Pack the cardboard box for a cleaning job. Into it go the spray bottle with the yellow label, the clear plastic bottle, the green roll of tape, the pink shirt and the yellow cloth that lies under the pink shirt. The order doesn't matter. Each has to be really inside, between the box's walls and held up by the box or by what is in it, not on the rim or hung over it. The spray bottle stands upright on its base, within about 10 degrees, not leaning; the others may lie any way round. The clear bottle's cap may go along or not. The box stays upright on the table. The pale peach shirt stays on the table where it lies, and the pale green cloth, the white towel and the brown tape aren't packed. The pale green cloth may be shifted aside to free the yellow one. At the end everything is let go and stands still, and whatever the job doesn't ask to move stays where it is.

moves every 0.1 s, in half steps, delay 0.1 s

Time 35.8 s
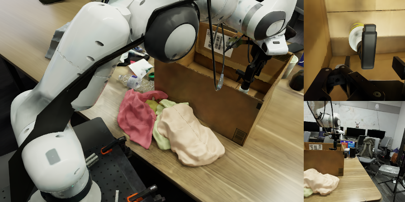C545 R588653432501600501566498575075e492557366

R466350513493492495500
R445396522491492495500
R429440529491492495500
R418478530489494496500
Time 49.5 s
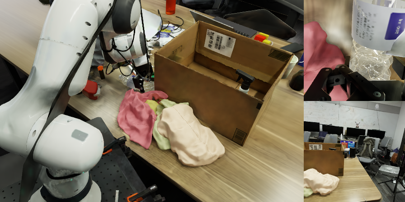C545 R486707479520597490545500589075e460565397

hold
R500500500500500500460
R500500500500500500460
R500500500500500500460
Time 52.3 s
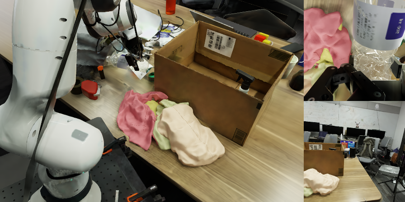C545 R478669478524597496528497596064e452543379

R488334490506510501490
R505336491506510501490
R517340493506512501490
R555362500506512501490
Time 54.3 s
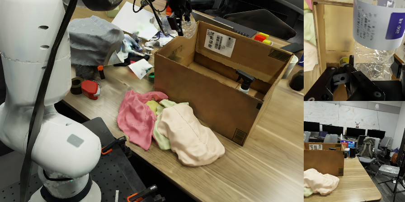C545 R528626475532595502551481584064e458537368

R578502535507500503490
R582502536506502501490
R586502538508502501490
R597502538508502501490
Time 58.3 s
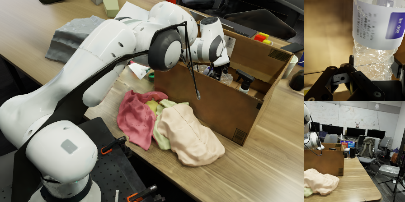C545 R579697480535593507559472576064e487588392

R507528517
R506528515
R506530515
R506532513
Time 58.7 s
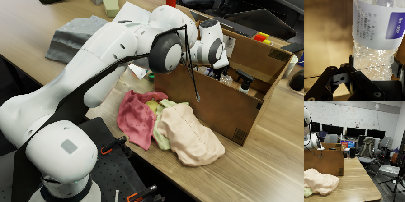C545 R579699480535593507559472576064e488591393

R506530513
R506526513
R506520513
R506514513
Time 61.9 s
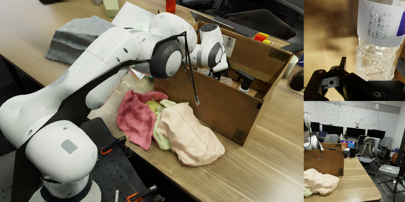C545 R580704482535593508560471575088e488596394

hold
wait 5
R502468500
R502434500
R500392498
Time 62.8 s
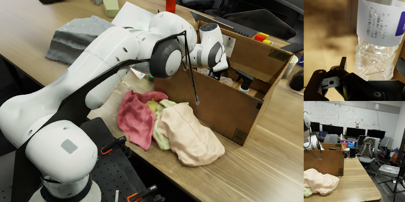C545 R580702482535593509559470575088e488594393

R495360497
R490346489495500507500
R486340486493500509500
R484344484492498513500
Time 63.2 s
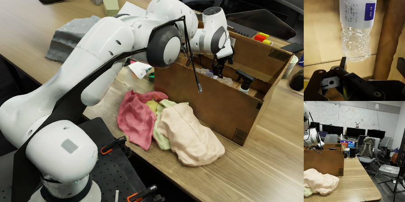C545 R582683484536593510559469574088e486584392

R484348486492496515500
R482352488492496517500
R485354494494496517500
R480354503496494517500
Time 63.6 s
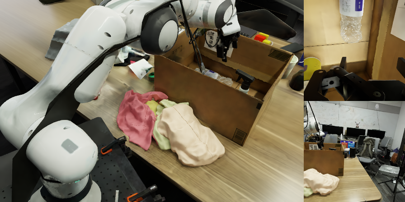C545 R580659482531595507560475576088e484572388

R475356508496494517500
R446376516496494517500
R418394522496496517500
R405432526498496514500
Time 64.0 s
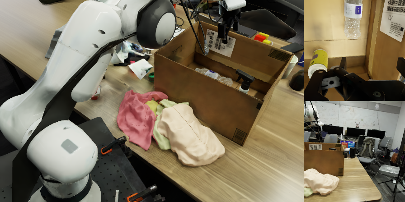C545 R574637482524597506560480578088e481566386

R399462525496496513500
R400484521496498511500
R428498509497502508500
R428500505497504508500
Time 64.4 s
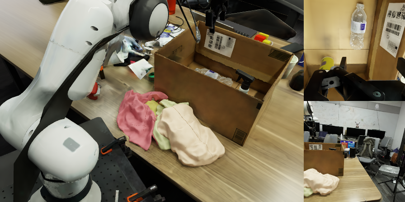C545 R560630488519598506558484580088e477562386

R424500503498504510500
R412496507498504510500
R428496505497504508500
R424494505497504508500
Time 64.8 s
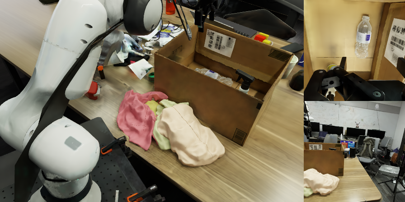C545 R549631490515599505557487581088e473558386

R420494506497504508500
R410496507497504508500
R430494504497504507500
R426494505497504507500
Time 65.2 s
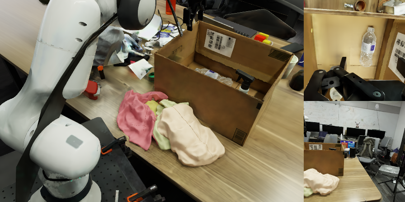C545 R537631492512599504557490582088e469555385

R422494505497504508500
R412494509495504509500
R430494506497504507500
R428492509497504507500
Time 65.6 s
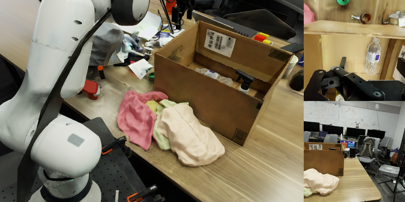C545 R525631494509600503556493582088e466553385

R425494511497504508500
R415494513497504508500
R435492510497504507500
R433500510497504507500
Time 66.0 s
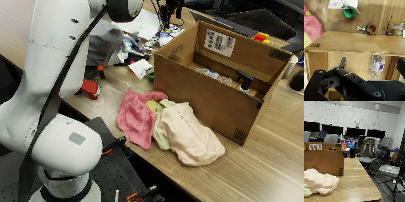C545 R514631496505600502556495583088e463551385

R429508511497504508500
R419516514497504508500
R439512509497504507500
R451530509499504504500
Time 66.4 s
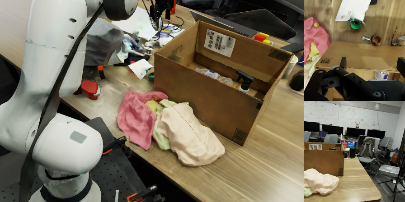C545 R502633498502600501555499584088e460551386

R461548508
R463568511500506502500
R473554512502506502500
R486562514502506500500
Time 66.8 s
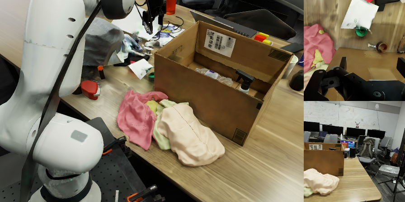C545 R495640498500600499555501584088e459551386

R496572517504506499500
R503586518504506499500
R505572518502506500500
R507576519
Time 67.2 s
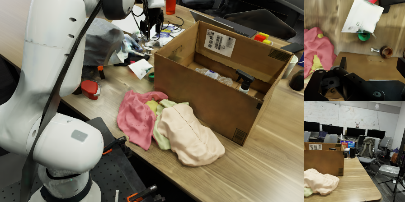C545 R493651498500600499555501584088e458552388

R509578521504506499500
R509586521504506499500
R511572521504506499500
R511568521
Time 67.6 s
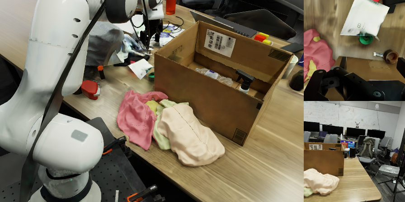C545 R492662498499600499555501584088e459555390

R513560520
R513554520
R513548520
R511542521
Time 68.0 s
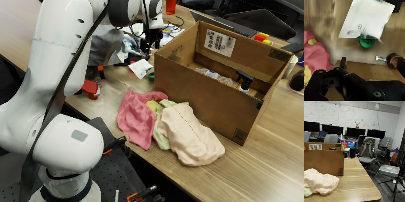C545 R492671498499600499555501583088e460559393

R511530521
R511526521
R511522521
R511522521
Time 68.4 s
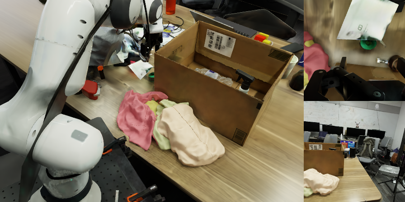C545 R492676498499600499555501583088e460561394

R511524521
R511526521
R511522521
R511516521
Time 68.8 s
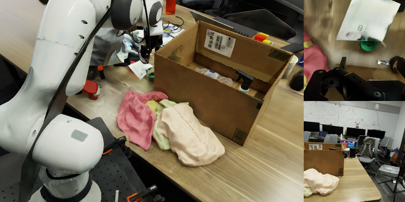C545 R492678498499600499555501583088e461562395

R511510521
R511506521
R511504519
R509502517
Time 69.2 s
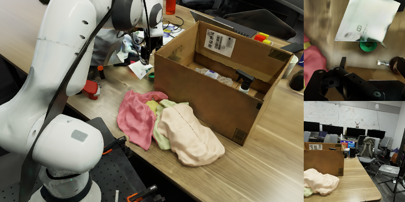C545 R493680498499600500556501583088e461563395

R508502513
R505502507
hold
hold
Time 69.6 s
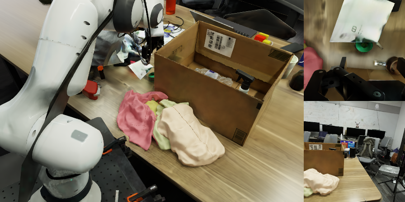C545 R494680500500600501557500582088e461564396

hold
R497498496
R497498496
R497498496
R497498496
R497498496
R497498496
R497498496
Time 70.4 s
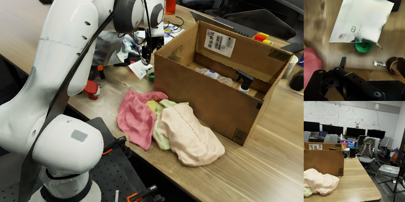C545 R494680500500600501557500582088e462565396

R500498498
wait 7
R498528498
R498558498
R498560498
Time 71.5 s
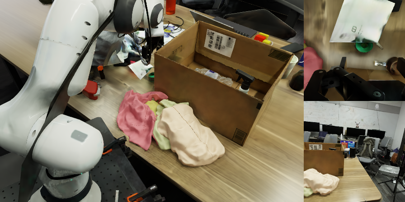C545 R494681500499600500557500582088e462565397

R500582502
R501588506
R503580510504498497500
R506576511
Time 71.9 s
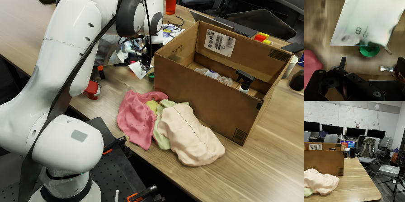C545 R493690498499600498557502582088e462569399

R506566513
R509558517
R509552517
R509542517
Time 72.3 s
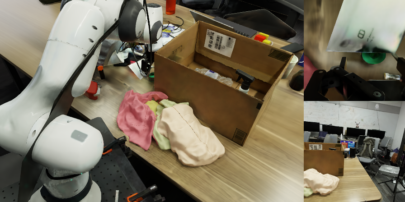C545 R492699498498600498557502582088e463573401

R508538515
R508534515
R508532515
R510532513
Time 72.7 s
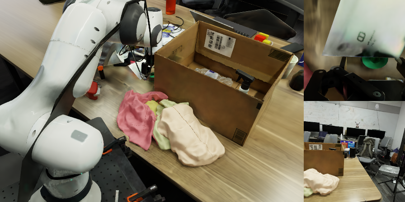C545 R492703498498600498557502582088e463576402

R510534513
R510528513
R510524513
R510518513
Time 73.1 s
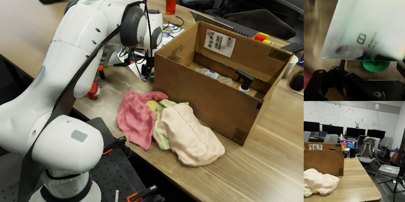C545 R492705498498600498557502582088e464578402

R510514513
R510514511
R510514511
R507514509
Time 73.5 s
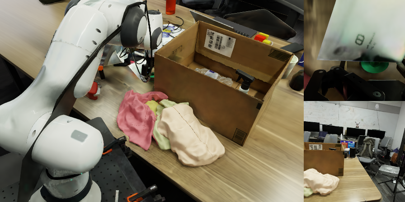C545 R493706499499600499557502582088e464579403

R507510505
R503504504
hold
R498496502
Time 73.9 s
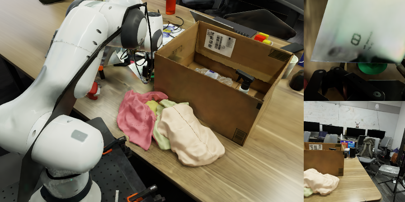C545 R494708500500600500557500582088e464580403

hold
hold
R499500496
R499500496
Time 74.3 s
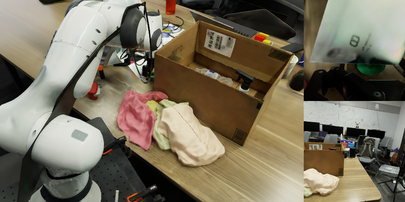C545 R494707501501600500556499583088e463580403

R497500496
R497500496
R497500496
R497500496
R497500496
R497500496
R497500496
R497500496
R497500496
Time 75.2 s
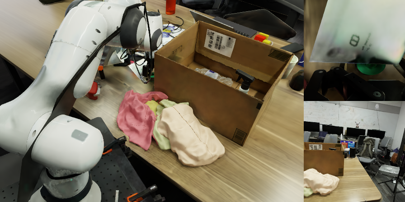C545 R494708500500600500556500583088e463580403

R497500496
R497500496
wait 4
R500498500500500500460
R500498500500500500460
R500498500500500500460
